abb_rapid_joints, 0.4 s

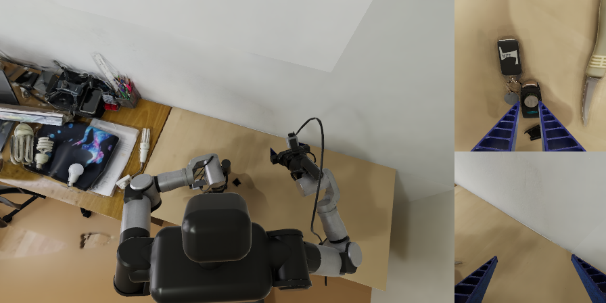R joints 1 -48 -12 -128 -50 60 -84, 440 -312 197, 79 22 -58, 27 -96 0, 103. L joints -65 22 -65 -89 59 88 -85, 312 -21 30, -1 0 -100, 99 12 -1, 28. Camera 14 -45 1299, 35 -2 -94, -6 -100 0
T_ROB_R: MoveAbsJ [0.9,-48.4,-12.1,-127.7,-50.1,59.9,-84.5], vmax, fine, tool0;
T_ROB_R: g_MoveTo 103.4;
T_ROB_L: MoveAbsJ [-64.9,21.7,-64.9,-89.4,58.6,87.8,-84.6], vmax, fine, tool0;
T_ROB_L: g_MoveTo 28.0;

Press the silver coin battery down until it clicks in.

T_ROB_L: MoveAbsJ [-65.2,22.0,-64.6,-89.8,59.1,88.2,-84.4], vmax, fine, tool0;
T_ROB_L: g_MoveTo 0.0;
